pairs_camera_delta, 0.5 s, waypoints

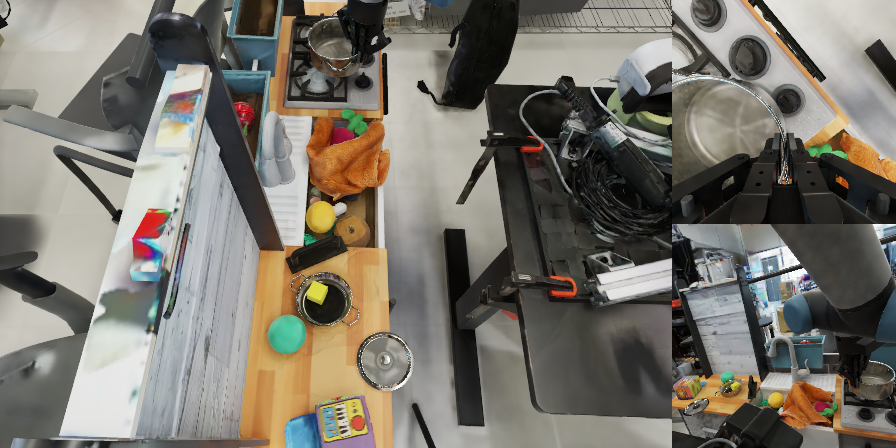R 50 -361 910, -7 38 92, 72 66 -21, 5. Camera 886, 0 -44 -90

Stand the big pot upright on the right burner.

position x=-12 y=-118 z=+54 rotation rx=+0.3 ry=-13.2 rz=-25.9 grip=-5
